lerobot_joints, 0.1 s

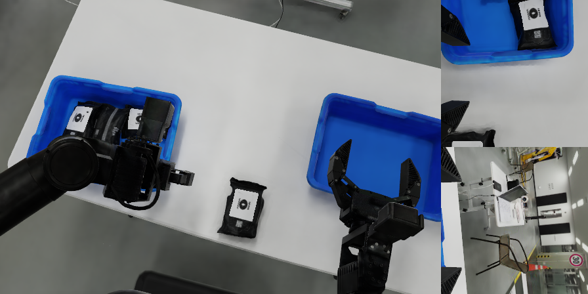R joints 24 -5 6 -111 -9 -1 -8, 452 -213 282, 98 -3 -18, -4 -99 -9, 103. L joints -11 39 -36 -106 97 48 62, 341 163 126, 26 -6 -96, -2 -100 6, 74. Camera 152 -1 1013, 29 8 -95, 25 -97 0
{"right_j1.pos": 23.8, "right_j2.pos": -4.9, "right_j3.pos": 5.6, "right_j4.pos": -110.6, "right_j5.pos": -8.6, "right_j6.pos": -1.3, "right_j7.pos": -7.9, "right_grip.pos": 100, "left_j1.pos": -11.5, "left_j2.pos": 39.0, "left_j3.pos": -35.9, "left_j4.pos": -106.0, "left_j5.pos": 97.0, "left_j6.pos": 48.2, "left_j7.pos": 61.8, "left_grip.pos": 72}

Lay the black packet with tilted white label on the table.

{"right_j1.pos": 23.8, "right_j2.pos": -4.9, "right_j3.pos": 5.6, "right_j4.pos": -110.6, "right_j5.pos": -8.6, "right_j6.pos": -1.3, "right_j7.pos": -7.9, "right_grip.pos": 100, "left_j1.pos": -11.7, "left_j2.pos": 43.4, "left_j3.pos": -33.8, "left_j4.pos": -104.8, "left_j5.pos": 97.2, "left_j6.pos": 49.5, "left_j7.pos": 57.2, "left_grip.pos": 71}
